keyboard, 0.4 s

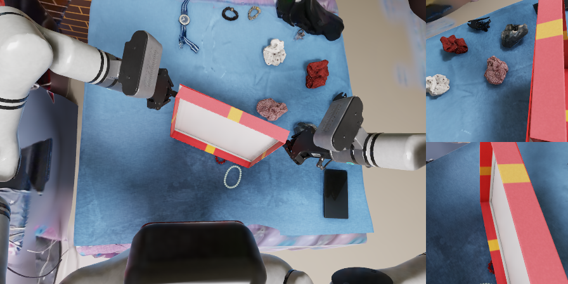R 244 596 127, -40 89 22, 54 4 84, 0. L -20 590 236, 59 80 12, -18 27 -95, 0. Camera 861, 12 97 21, 99 -12 0

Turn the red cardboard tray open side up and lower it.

R> a39 s10 q5 L> a47 f1 s34 k4 q5 j1
